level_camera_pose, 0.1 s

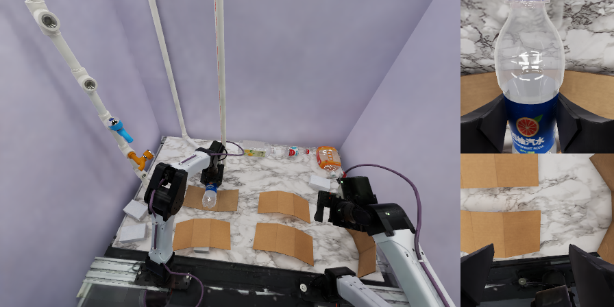R 366 640 288, 9 85 51, 97 3 -22, 89. L -75 791 533, 4 96 29, 99 0 -12, 52. Camera 851, 1 73 69, 100 -2 0
R591660322509585551597503478089 L481698383504596529599500488052

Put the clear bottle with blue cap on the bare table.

R591660322509585551597503477089 L482694385505595532599499488048
